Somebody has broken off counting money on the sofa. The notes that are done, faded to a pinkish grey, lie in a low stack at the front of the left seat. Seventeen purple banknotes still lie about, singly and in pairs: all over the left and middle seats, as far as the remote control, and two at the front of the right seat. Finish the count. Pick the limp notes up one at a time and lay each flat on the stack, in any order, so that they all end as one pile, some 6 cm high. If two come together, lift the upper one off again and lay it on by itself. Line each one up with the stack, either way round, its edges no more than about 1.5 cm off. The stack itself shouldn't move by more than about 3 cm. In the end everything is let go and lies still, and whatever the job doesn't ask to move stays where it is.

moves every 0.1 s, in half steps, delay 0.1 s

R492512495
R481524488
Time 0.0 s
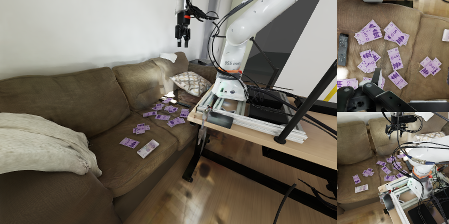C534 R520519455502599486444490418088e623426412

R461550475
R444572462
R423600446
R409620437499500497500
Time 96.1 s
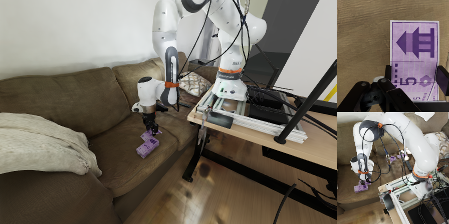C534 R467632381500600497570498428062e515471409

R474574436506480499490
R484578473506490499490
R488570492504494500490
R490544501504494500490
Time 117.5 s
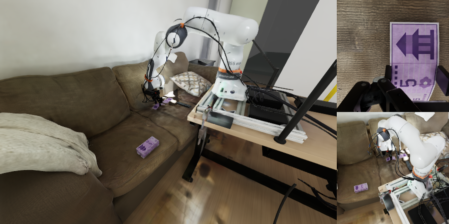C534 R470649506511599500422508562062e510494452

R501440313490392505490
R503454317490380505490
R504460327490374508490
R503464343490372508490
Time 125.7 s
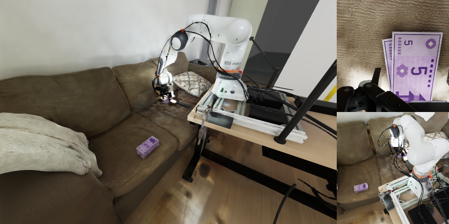C534 R492657544509600497423509563088e523504480

R501508498
R502506501
R502504501
hold
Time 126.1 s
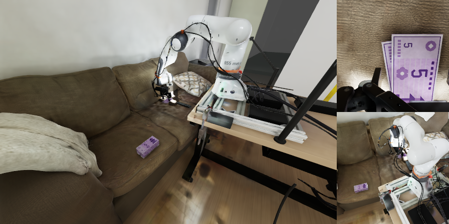C534 R492658543510599496424511564088e523505480

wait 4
R501502498
R501504498
R501504498
R500504500
hold
hold
hold
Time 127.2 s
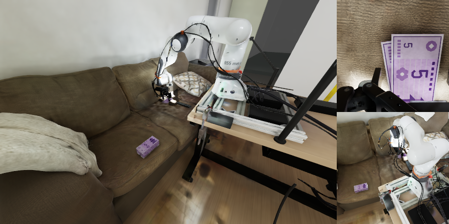C534 R492659543510599496424511564088e523506480

R500504500
R500506500
R500506500
R500504500
hold
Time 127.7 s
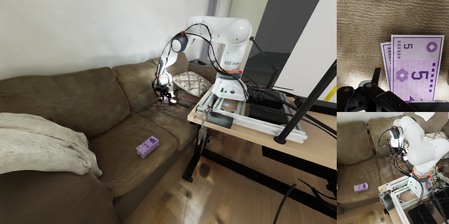C534 R492659543510599496424511564088e523507480

hold
hold
R500500500500500500460
R500500500500500500460
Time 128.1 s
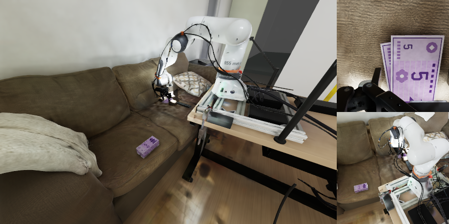C534 R492660543510599496424511564085e523507480

R502500501500500500460
R502500501500500500468
R500500500500500500477
R500500500500500500481
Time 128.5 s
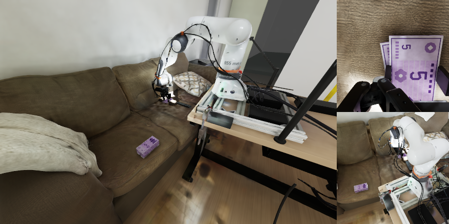C534 R492659543510599496424511564062e523507480

R500500500500500500481
R500484500500500500460
R501466498500500500460
R497434482500494500460
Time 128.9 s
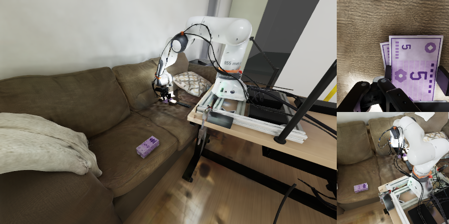C534 R492659544510599496424510564062e523505479

R496404462497486501490
R491392406496464502490
R490392360493446503490
R488412319495426504490
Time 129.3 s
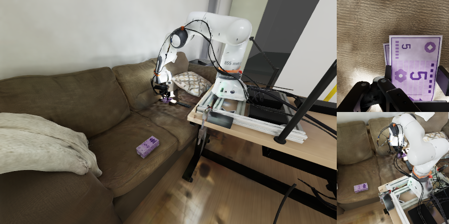C534 R489650538509599495418510556062e520496476

R492430298494414506490
R496442291496402507490
R499448293495394508490
R499448300495386508490
